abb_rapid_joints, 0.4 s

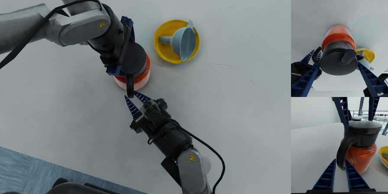R joints -6 -20 24 -94 95 -34 13, 377 42 96, 48 83 -29, 87 -50 -1, 22. L joints 86 173 90 -72 -67 -61 137, 468 78 179, 2 -25 -97, 100 7 0, 96. Camera 198 -64 1104, 19 6 -98, 32 -95 0
T_ROB_R: MoveAbsJ [-5.9,-19.8,23.6,-94.1,95.1,-34.5,13.3], vmax, fine, tool0;
T_ROB_R: g_MoveTo 21.7;
T_ROB_L: MoveAbsJ [86.3,173.1,90.5,-71.6,-67.5,-61.4,136.7], vmax, fine, tool0;
T_ROB_L: g_MoveTo 96.1;

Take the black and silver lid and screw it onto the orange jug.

T_ROB_R: MoveAbsJ [-5.9,-19.8,23.6,-94.1,95.0,-34.5,13.3], vmax, fine, tool0;
T_ROB_R: g_MoveTo 0.0;
T_ROB_L: MoveAbsJ [86.7,174.6,91.4,-68.6,-66.5,-63.2,141.0], vmax, fine, tool0;
T_ROB_L: g_MoveTo 85.2;
